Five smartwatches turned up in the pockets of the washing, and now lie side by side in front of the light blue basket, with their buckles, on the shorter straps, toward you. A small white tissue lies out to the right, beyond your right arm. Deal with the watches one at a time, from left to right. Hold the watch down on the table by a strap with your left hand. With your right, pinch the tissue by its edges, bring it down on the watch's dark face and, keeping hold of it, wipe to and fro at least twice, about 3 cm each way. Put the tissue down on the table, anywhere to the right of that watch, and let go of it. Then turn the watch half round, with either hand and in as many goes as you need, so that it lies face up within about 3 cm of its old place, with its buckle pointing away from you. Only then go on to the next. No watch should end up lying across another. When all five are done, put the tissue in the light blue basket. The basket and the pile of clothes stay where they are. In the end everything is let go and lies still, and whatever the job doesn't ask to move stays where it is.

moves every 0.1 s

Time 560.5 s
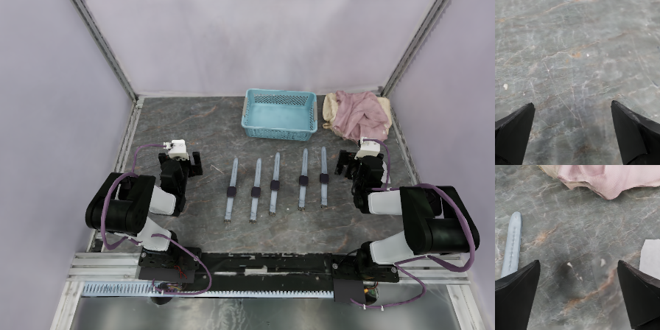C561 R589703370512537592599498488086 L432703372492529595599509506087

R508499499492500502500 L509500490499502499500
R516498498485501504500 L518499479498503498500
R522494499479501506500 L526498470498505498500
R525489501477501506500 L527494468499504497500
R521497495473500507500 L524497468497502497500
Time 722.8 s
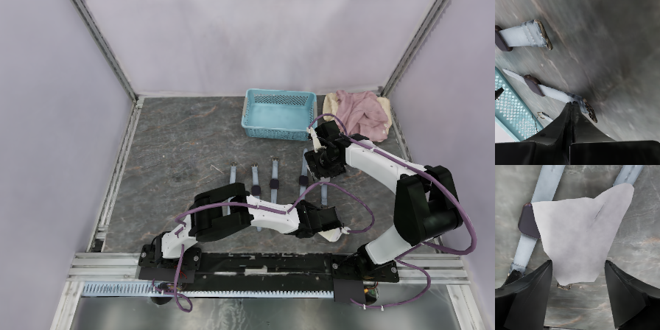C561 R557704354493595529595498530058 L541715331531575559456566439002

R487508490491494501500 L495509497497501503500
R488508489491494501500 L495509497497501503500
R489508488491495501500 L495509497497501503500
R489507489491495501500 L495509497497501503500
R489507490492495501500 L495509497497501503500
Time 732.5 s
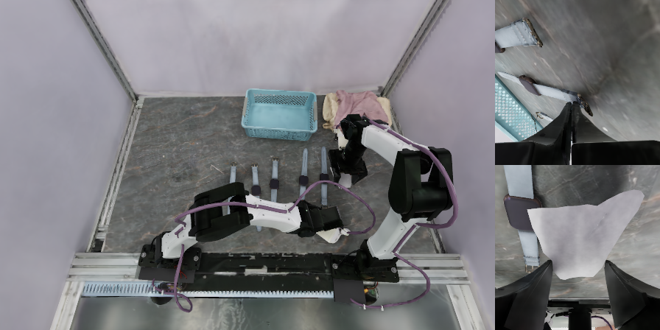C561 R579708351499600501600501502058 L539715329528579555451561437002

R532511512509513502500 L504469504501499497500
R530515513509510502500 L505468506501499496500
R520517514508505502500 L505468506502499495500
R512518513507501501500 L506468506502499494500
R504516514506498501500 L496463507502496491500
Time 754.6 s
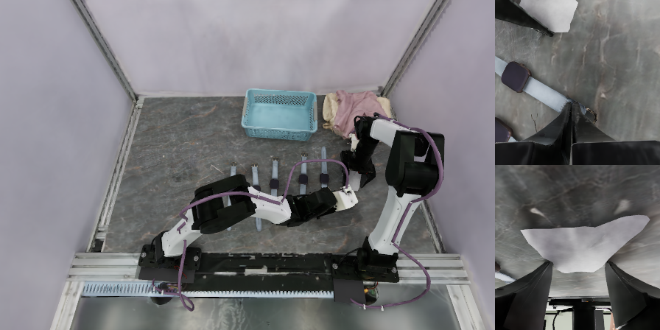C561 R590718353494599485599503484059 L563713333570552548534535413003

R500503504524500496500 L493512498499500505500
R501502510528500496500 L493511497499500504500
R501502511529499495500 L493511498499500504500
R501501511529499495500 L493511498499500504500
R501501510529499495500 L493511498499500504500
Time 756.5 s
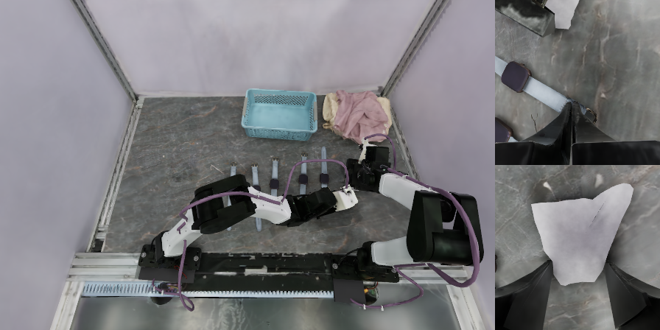C561 R591715353506584554599503485058 L563713333570552548534535413003

R498488505 L493510498499500504500
R498488506 L493511498499500504500
R499488509504499499500 L493511498499500504500
R499489511505499499500 L493511498499500504500
R500493509504500499500 L493511498499500504500
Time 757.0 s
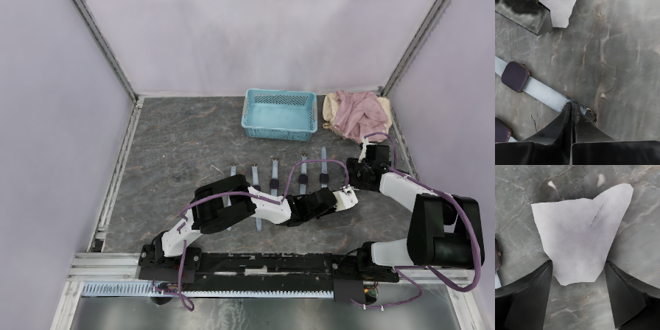C561 R590713353505584554599503486058 L563713333570552548534535413003

R501496506 L493510498499500504500
R501498504 L493510498499500504500
R502499504 L493511498499500504500
R501499503 L493510498499500504500
R501499503 L493511498499500504500
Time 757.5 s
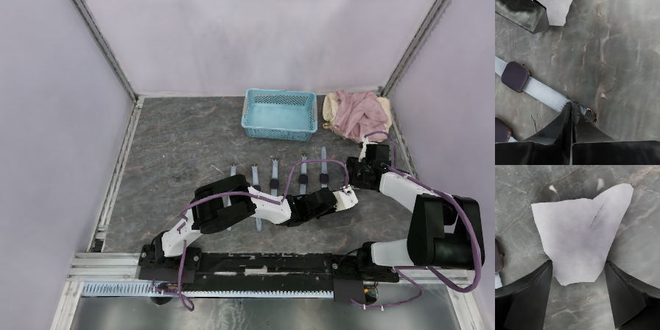C561 R591712354506583555599503486058 L563713333570552548534535413003

R501499503 L493511498499500504500
R501500502 L493510498499500504500
L493511498499500504500
L493511498499500504500
L493511497499500504500
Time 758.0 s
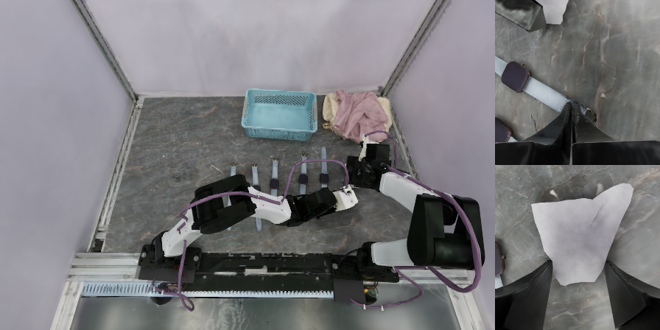C561 R591712355506583556599503486058 L563713333570552548534535413003

L493511497499500504500
R500501499 L493510498499500504500
R500488499 L493510498499500504500
R500475499 L493511498499500504500
R490473497494496499500 L493511498499500504500
R480477492487491499500 L493510498499500504500
R471491485479487499500 L493511498499500504500
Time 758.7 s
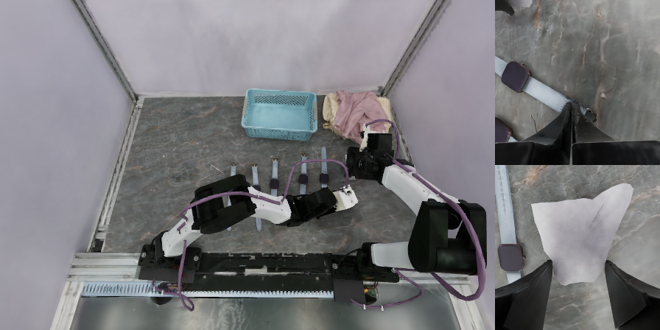C561 R588701359504582557599502490058 L563713333570552548534535413003

R468503477473486499500 L493511498499500504500
R471514472471486499500 L493511498499500504500
R475517470473487499500 L493510498499500504500
R480516472477489499500 L493510498499500504500
R487512476482492500500 L493511498499500504500
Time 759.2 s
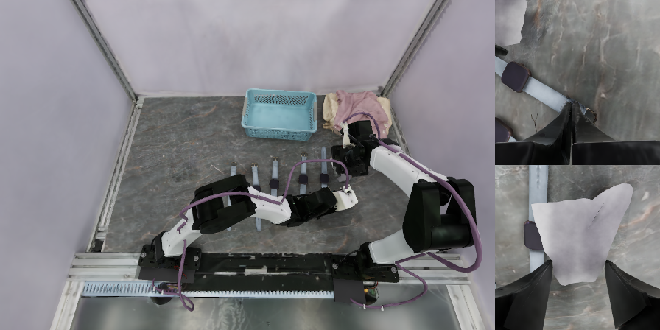C561 R577703357498593537600500504058 L563713333570552548534535413003

R488510480485493500500 L493511498499500504500
R489509482487493501500 L493511498499500504500
R488509484487493501500 L493510498499500504500
R488509484487492501500 L493510498499500504500
R488509484488493502500 L493511498499500504500
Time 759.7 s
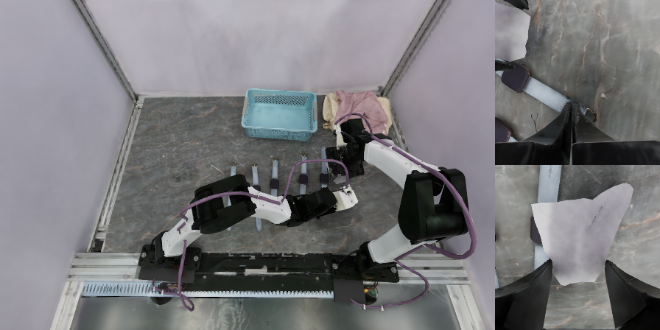C561 R574705356497596529600500510058 L563713333570552548534535413003

R488509484488493502500 L493511498499500504500
R489508484489494502500 L493510498499500504500
R492506485490495501500 L493511497499500504500
R494505485491496501500 L493511497499500504500
R496504486492497501500 L493510498499500504500
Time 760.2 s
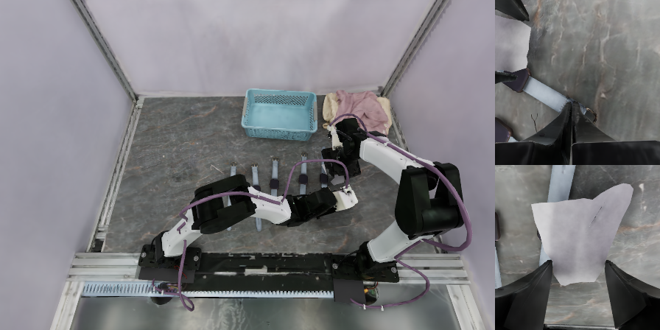C561 R572706355496597524599501513058 L563713333570552548534535413003

R497504486493497501500 L493511498499500504500
R497504486493497501500 L493511498499500504500
R497504486493497501500 L493510498499500504500
R497504488494497501500 L493510498499500504500
R498503491496498501500 L493511498499500504500
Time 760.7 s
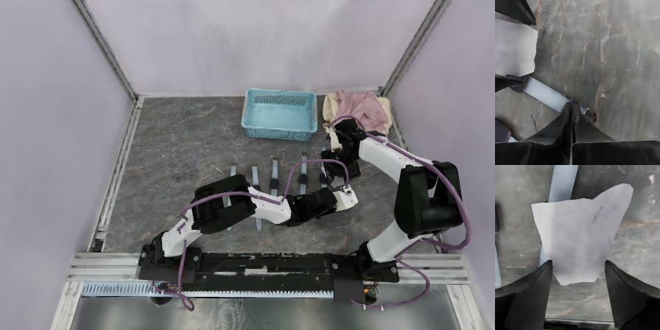C561 R571707353495598520599502516058 L563713333570552548534535413003

R499502495 L493511498499500504500
R500501498 L493510498499500504500
L493511498499500504500
L493511498499500504500
L493511498499500504500
R501508500497501499500 L493510498499500504500
R501515500494501499500 L493511498499500504500
R501517500493501498500 L493511498499500504500
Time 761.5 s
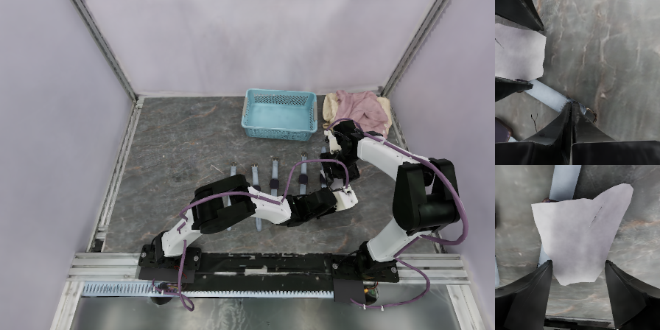C561 R571710351494599514599503516058 L563713333570552548534535413003

R500514502494501499500 L493510498499500504500
R500506504 L493511498499500504500
R500503505499501499500 L493510498499500504500
R500503505 L493511498499500504500
R500502505 L493510498499500504500
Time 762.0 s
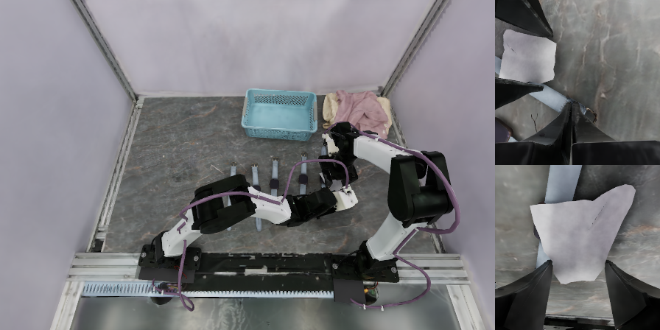C561 R571713350495599509599503516058 L563713333570552548534535413003

R500501506 L493511498499500504500
R500501506 L493510497499500504500
R500501506 L493510498499500504500
R499500505 L493510498499500504500
R494500503501498500500 L493511498499500504500
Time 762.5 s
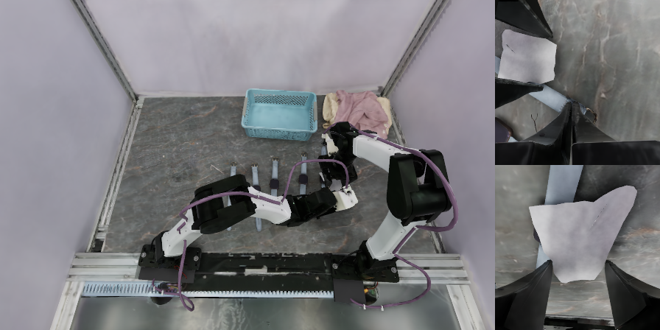C561 R571714351495600508599504516058 L563713333570552548534535413003

R488500502500496500500 L493511498499500504500
R481499498499493500500 L493510498499500504500
R477499495499491500500 L493511498499500504500
R479499493498492499500 L493511498499500504500
R484499492497494499500 L493510498499500504500
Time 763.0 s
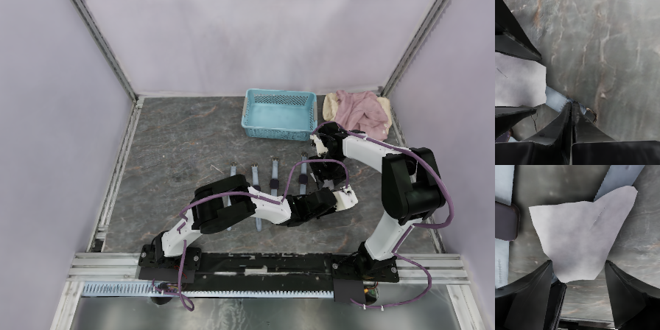C561 R562714351494599508596503527058 L563713333570552548534535413003

R498499495497499499500 L493511498499500504500
R510500497497504499500 L493511498499500504500
R521499499496508499500 L493511498499500504500
R528500500496511499500 L493510498499500504500
R529500500495511499500 L493510498499500504500
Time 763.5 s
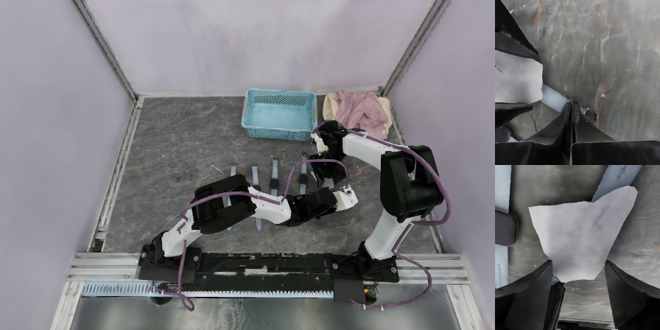C561 R565714353494600508597504523058 L563713333570552548534535413003

R525499497495509499500 L493510498499500504500
R510499494495503499500 L493511497499500504500
R498499491495499498500 L493511497499500504500
R487499488495495498500 L493510498499500504500
R481499486495492498500 L493511498499500504500
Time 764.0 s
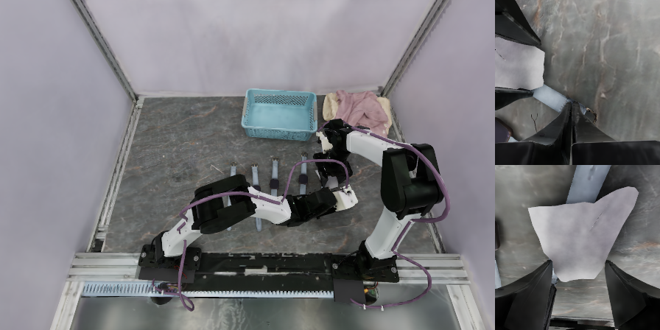C561 R567714354496600506598503521058 L563713333570552548534535413003

R480500486495492499500 L493511498499500504500
R484500486495494499500 L493510498499500504500
R499500490495500499500 L493510498499500504500
R509499493494504499500 L493511498499500504500
R519499496494508499500 L493511498499500504500
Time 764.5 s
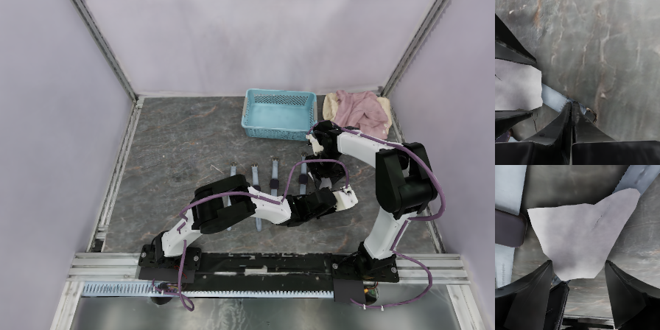C561 R562714352496600504596503527058 L563713333570552548534535413003

R526500497494510500500 L493511498499500504500
R528500497495511499500 L493511498499500504500
R526500495494510499500 L493510498499500504500
R510499492494504499500 L493511498499500504500
R498499490494499499500 L493510498499500504500
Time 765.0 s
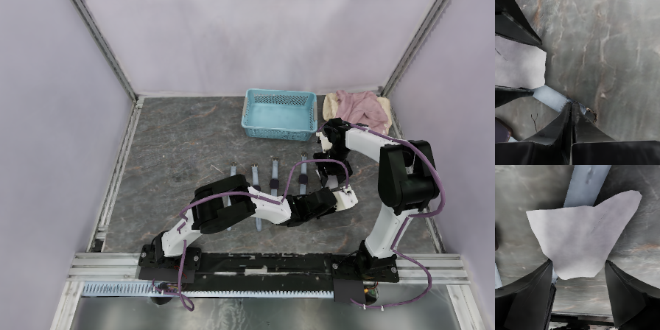C561 R568715354496600502598504519058 L563713333570552548534535413003

R488499488495495498500 L493511498499500504500
R482500486495493498500 L493511498499500504500
R479500485494492499500 L493511498499500504500
R483500485494493499500 L493511498499500504500
R498499489494499499500 L493511498499500504500
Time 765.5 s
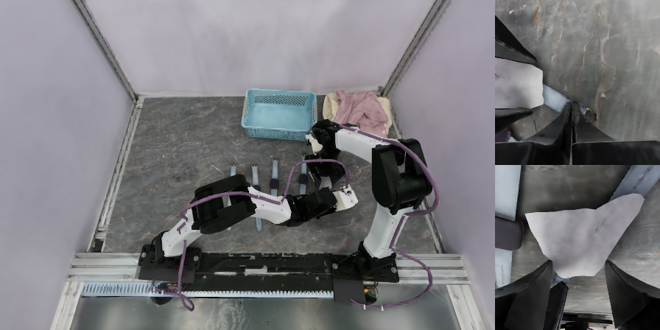C561 R562715353498600500596502527058 L563713333570552548534535413003

R509499492494504499500 L493511498499500504500
R519499494494508500500 L493510498499500504500
R526499496494510500500 L493510498499500504500
R529500496494511499500 L493511498499500504500
R526499495494510499500 L493511497499500504500
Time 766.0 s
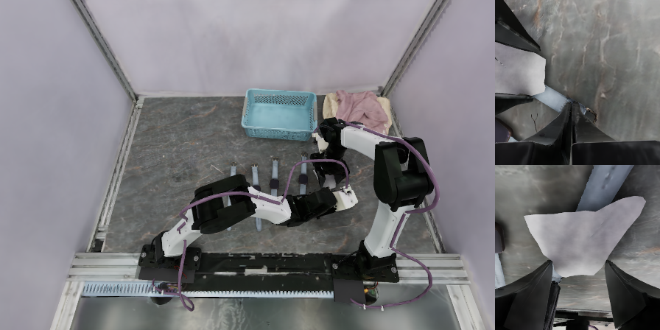C561 R567716354496600497598504520058 L563713333570552548534535413003

R521483493495507499500 L493511498499500504500
R520468492495507498500 L493511498499500504500
R516469492496505498500 L493510498499500504500
R511476490496504499500 L493511498499500504500
R508484486496502499500 L493511498499500504500
